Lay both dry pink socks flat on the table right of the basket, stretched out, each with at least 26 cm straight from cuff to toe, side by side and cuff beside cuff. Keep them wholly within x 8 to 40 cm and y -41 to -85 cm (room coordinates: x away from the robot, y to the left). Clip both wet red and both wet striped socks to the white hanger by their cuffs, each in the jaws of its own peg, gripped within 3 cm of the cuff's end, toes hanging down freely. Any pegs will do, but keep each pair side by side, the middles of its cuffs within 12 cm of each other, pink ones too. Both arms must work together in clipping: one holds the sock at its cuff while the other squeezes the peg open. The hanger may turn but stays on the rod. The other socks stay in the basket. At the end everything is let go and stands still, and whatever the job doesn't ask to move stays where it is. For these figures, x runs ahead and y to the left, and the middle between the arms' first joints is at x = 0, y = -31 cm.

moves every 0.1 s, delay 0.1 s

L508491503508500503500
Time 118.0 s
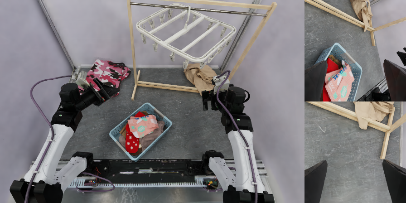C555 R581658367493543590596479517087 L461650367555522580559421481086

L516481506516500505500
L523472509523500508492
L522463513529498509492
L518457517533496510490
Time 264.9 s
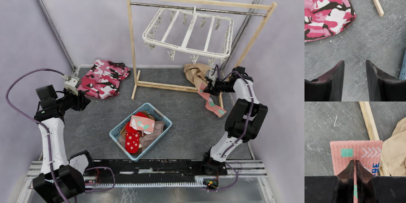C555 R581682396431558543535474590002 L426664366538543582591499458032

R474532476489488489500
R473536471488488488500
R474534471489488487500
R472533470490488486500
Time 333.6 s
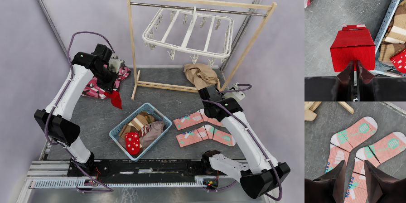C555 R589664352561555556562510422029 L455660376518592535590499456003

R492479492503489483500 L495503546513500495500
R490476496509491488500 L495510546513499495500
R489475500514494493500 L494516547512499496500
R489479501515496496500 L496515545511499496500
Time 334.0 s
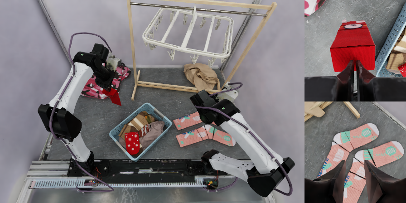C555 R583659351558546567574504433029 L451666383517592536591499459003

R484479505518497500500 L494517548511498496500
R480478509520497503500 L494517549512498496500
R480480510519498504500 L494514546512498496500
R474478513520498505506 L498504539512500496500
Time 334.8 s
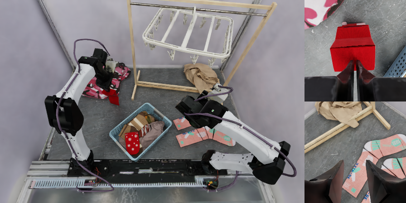C555 R566652358549528583581522445034 L446678392515592536593499464003

R467474516517497498500 L506487523511502497500
R467472516514496492500 L505487521511502497500
R468473515510496484500 L504488517509501498500
R467473515508495478505 L503490514507501498500
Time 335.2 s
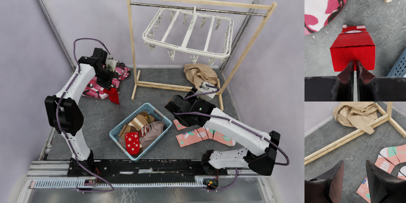C555 R556648363545516588585522453034 L448677396518590541593499463003

R467474514506495475505 L501491509505500499500
R465474514506495481506 L500493506503500499500
R476481509507497485500 L500494503
R471478510510495490500 L500496501
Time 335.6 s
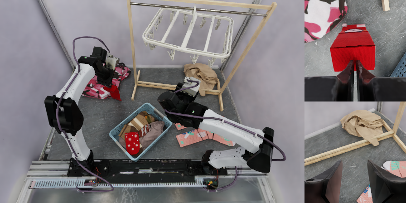C555 R546643368541506591591506458041 L448676398519587545593499463003

R470477510512494493500
R462474512515492494500
R454473515517490493500 L500501498
R453474514518489493500 L500501498
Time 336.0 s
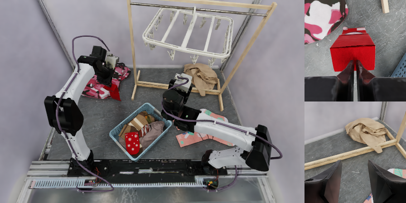C555 R540640372540500592592504460041 L448675398519587545593499463003

R449470515521487493505 L500501498
R445467516523485492505 L500501498
R448466515524484493500
R447461515525484493500
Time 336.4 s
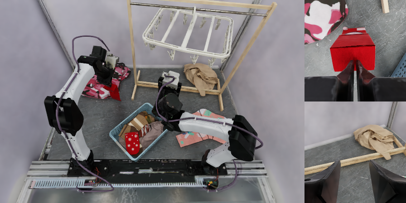C555 R527639377533491594594499467045 L448675398519587545593499463003

R453455512525484496500
R462454507522486498500
R474461502518489499500
R475469502515490498500
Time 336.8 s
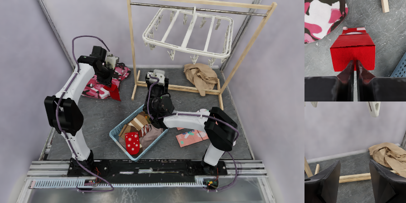C555 R516632382523476594597500476045 L448675398519587545593499463003

R475477502512490496500
R475479502511491496500
R476480502511491496500
R478483501510492496500
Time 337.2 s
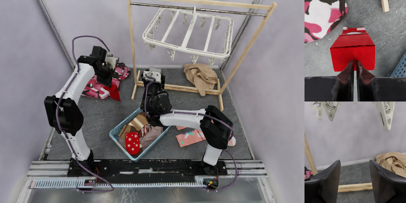C555 R511629384519470594598500480045 L448675398519588544593499463003

R480485501509492496500
R482485500509493497500
R484483500509493497500
R484484500508493497500
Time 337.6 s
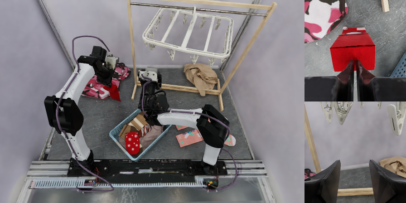C555 R508628385515467593599499483045 L448675398519588544593499463003

R486485500508494497500
R488487499507495498500
R490489499506495498500
R492490498505496498500
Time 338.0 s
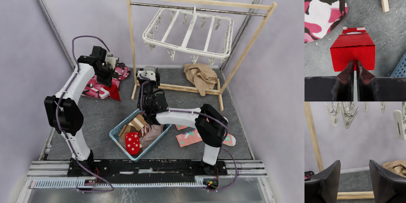C555 R506627386514465593599498485045 L448675398519588544593499463003

R493489498505496498500
R493489498505496498500
R494490498505496498500
R496492498504497498500
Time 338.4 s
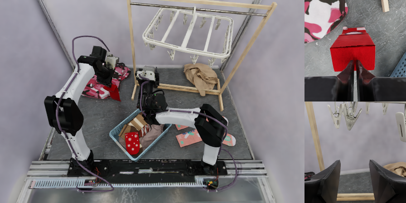C555 R505625386511463592599498487045 L448675398519588544593499463003

R498495498502498499500
R499497498
hold
hold
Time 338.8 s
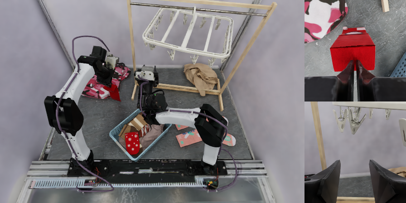C555 R504624386509460591599497489045 L448675398519588544593499463003

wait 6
R502500500
R502500500
R502500500
R502500500
R502500500
R502500500
R502500500
hold
hold
hold
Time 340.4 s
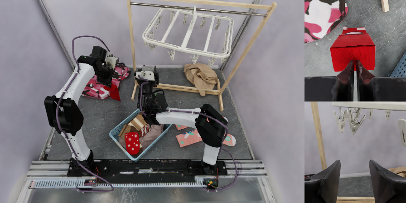C555 R504624385509461591599497489045 L448675398519588544593499463003

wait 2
L497505486500500501500
L493510473499500502500
L492512467
L489509461499500502500
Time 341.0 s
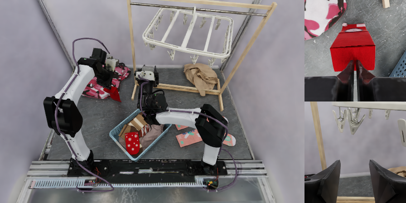C555 R504624385509461592599497489045 L447679392518589541593498463003

L486506463501500502500
L483510460499500502500
L481513458497500503500
L481515458496501503500
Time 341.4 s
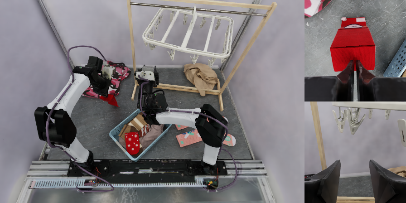C555 R504624385509461592599497489045 L443680381517590541593498464003

L483516461495502503500
L483519458493502504500
L483521456491502504500
L485521459491502504500
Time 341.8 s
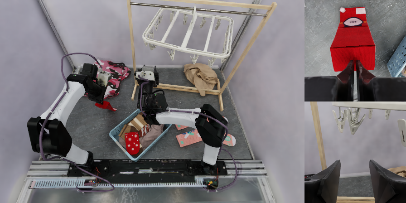C555 R504624385509461592599497489045 L439683371516591538593499464003

L485524457489502504500
L484528457489501504500
L486528460489501504500
L485530458489501505500
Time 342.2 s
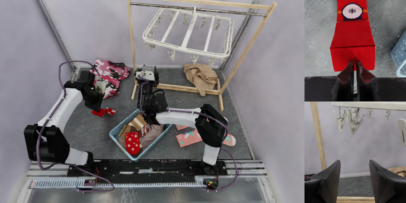C555 R504624385509461592599497489045 L435688362514594532593499464003

L485530459489502505500
L486529462490502504500
L486533464491502504500
L487536466492502503500
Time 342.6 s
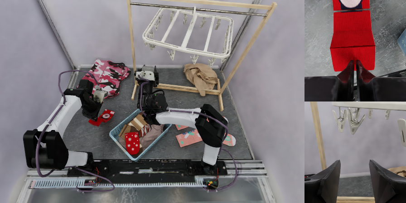C555 R504624385509461592599497489045 L431696352510597523593499464003

L489535470494502503500
L489536471495502503500
L489537473496502503500
L490534476497502503500
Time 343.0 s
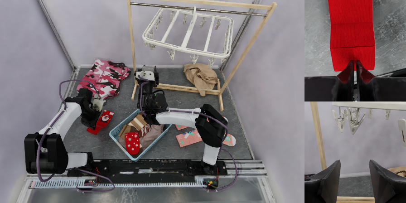C555 R504624385509461592599497489045 L428706344509598518593498464003

L492524482497502502528
L495513491499502502528
L496507495500502501523
L497507493
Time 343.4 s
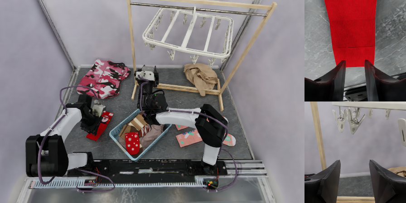C555 R504624385509461592599497489045 L427710341508598518593499463030

L498507491
L498507490497501501500
L499506491497501501500
L501489501499500500500
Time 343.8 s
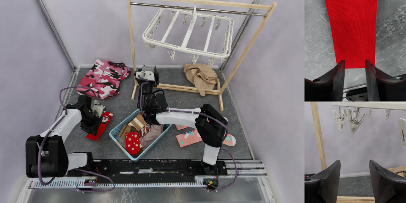C555 R504624385509461592599497489045 L427711340507598517593500463030

L504471510501500499500
L508468525
L513470539504500499500
L514484532
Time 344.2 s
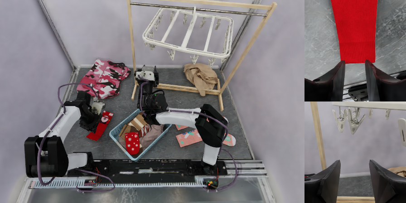C555 R504624385509461592599497489045 L427704347507598521592501461030

L515498531
L515502536500497499500
L514503542502497499500
L516505549504497499500
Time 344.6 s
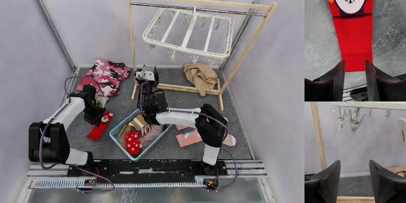C555 R504624385509461592599497489045 L431706354508598516592499460030

L516504549505497499500
L516503548506497499500
L513501537505497499500
L511500532505497499500
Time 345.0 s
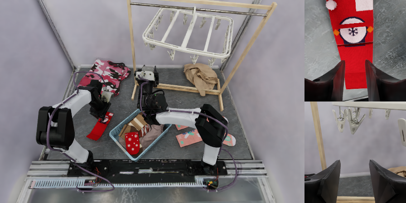C555 R504624385509461592599497489045 L435709365508598518592499460030

L510499528504497499500
L510499529504497499500
L511500526503497499500
L510499523503497499500
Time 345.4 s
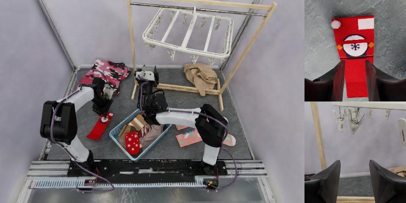C555 R504624385509461592599497489045 L437710370509598519592500461030

L509498521503498499500
L509498520503498499500
L508498519503498499500
L509498519502498499500
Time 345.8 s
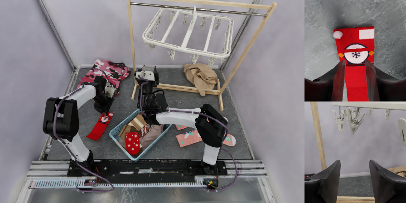C555 R504624385509461592599497489045 L438711373509598520592500461030

L508498517502498499500
L508497514502498499500
L507497510
L507496509
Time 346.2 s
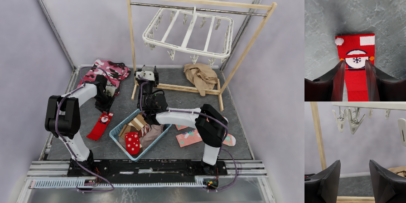C555 R504624385509461592599497489045 L438711375509598520592500461030

L507496509
L507496509
L506497508
L503498504
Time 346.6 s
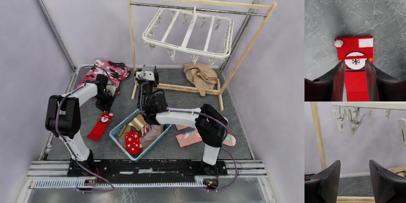C555 R504624385509461592599497489045 L440711377509597521592500462030

hold
hold
hold
L496509498500497500500
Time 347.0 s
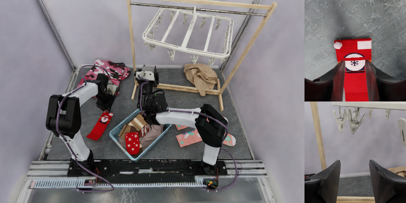C555 R504624385509461592599497489045 L440710377509597521593499463030

L494517495500495500500
L494518495500495500500
L494523490499496500500
L494523491498497501500
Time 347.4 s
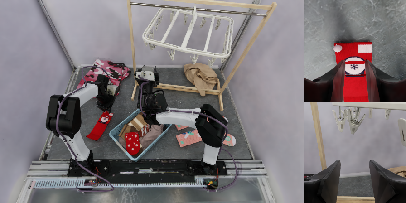C555 R504624385509461592599497489045 L440713378509597523594499465030

L494520493499497501500
L494519493
L495518493
L495518493
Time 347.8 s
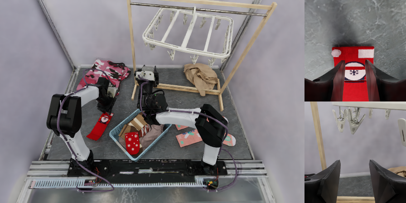C555 R504624385509461592599497489045 L440717377508597524594500467030

L495516493
L494515491
L494515489
L494518487
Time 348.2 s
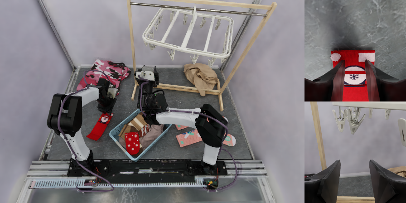C555 R504624385509461592599497489045 L440719378508597524594500467030

L494518487
L494518487497499500495
L494518487496499500495
L493518487496499500495
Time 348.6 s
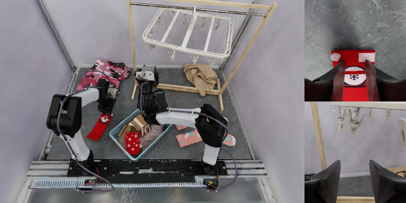C555 R504624385509461592599497489045 L440719378509596526594500467027

L493518486496499501490
L493518486496499501495
L493518486495499501490
L493519485495500501491
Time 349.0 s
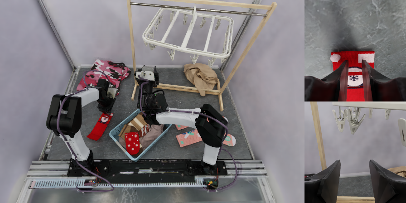C555 R504624385509461592599497489045 L440719378509596526595500467020

L493518485495500501495
L492519484494500501493
L492519484494499501494
L492518484494500501494
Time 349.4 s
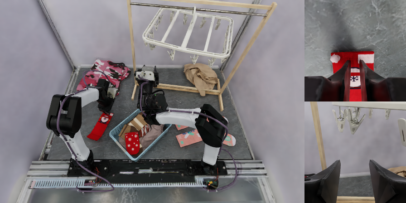C555 R504624385509461592599497489045 L440719378510596527595499467007

L491518484494499502495
L491518484494500502495
L492519483494500502500
L493519483494500502500
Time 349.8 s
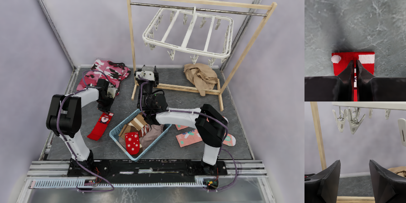C555 R504624385509461592599497489045 L440719379510596527595499468001

L493519483494500502500
L493519483494500502500
L493519483494500502505
L493519483494500502500
L493518483494500502500
L493518483494500502500
L493518483494500502500
L493519483494500502500
L493519483494500502500
L493519483494500502500
L493509484494500502500
L493500486494500502500
L494487486497500501500
L495474486501500500500
L497460488509500498500
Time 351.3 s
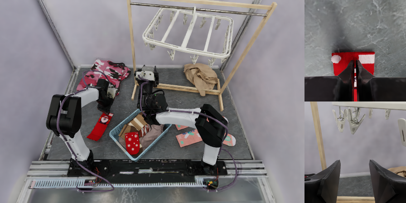C555 R504624385509461592599497489045 L440718377509597525595499468001

L499448492518500495500
L501446491523500494500
L502453487523500493500
L504458489522501492500
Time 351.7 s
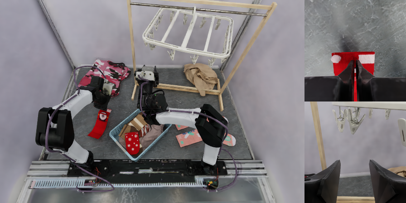C555 R504624385509461592599497489045 L440700375513588545595502468001

L505459493522502491500
L505457496523503490500
L506456498523504490500
L506469499517504492500
